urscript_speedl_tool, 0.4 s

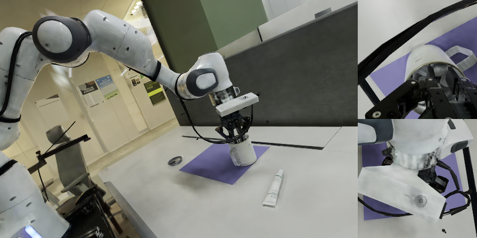R 115 314 709, -3 100 0, -99 -3 -13, 23. Camera 407, -8 19 98, 92 39 0

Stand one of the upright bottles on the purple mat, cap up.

speedl(in_tool([-0.001, -0.002, 0.000, 0.00, 0.00, 0.00]), a=5)
rq_move(187)
